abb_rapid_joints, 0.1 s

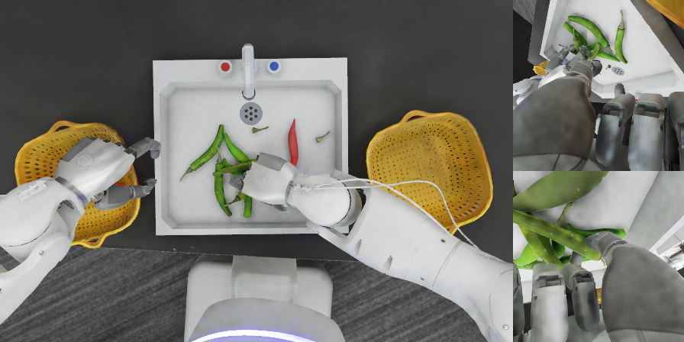R joints 71 -30 -22 85 -110 -5 9, 383 16 37, -7 21 -97, -64 -76 -12, 14, tips -43 -83 193, -42 -103 192, -24 -75 101, -4 -76 95, 16 -83 86. L joints 103 -71 -35 110 -80 8 -6, 424 190 160, -3 -37 -93, 100 -9 0, 36, tips -47 71 200, -45 114 199, -21 73 101, -1 75 98, 17 80 87. Camera 435 -1 856, -2 1 -100, 1 -100 -1
T_ROB_R: MoveAbsJ [71.2,-30.0,-22.2,84.8,-110.5,-5.2,9.1], vmax, fine, tool0;
T_ROB_R: g_MoveTo 14.3;
T_ROB_R: Set_thumb [-43.2,-82.7,193.1];
T_ROB_R: Set_index [-41.8,-103.4,192.1];
T_ROB_R: Set_middle [-23.8,-74.8,101.1];
T_ROB_R: Set_ring [-3.8,-76.4,95.0];
T_ROB_R: Set_little [16.4,-83.2,85.9];
T_ROB_L: MoveAbsJ [102.5,-71.4,-34.9,110.3,-79.6,8.1,-5.6], vmax, fine, tool0;
T_ROB_L: g_MoveTo 35.9;
T_ROB_L: Set_thumb [-46.7,70.8,199.8];
T_ROB_L: Set_index [-45.1,114.4,198.8];
T_ROB_L: Set_middle [-21.0,73.3,101.3];
T_ROB_L: Set_ring [-0.6,75.3,97.6];
T_ROB_L: Set_little [16.9,79.7,86.7];

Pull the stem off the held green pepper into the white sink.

T_ROB_R: MoveAbsJ [73.5,-33.0,-20.6,88.7,-107.5,-1.8,6.0], vmax, fine, tool0;
T_ROB_R: g_MoveTo 13.6;
T_ROB_L: g_MoveTo 38.2;
T_ROB_L: Set_thumb [-46.4,71.5,199.6];
T_ROB_L: Set_index [-44.8,113.5,198.5];
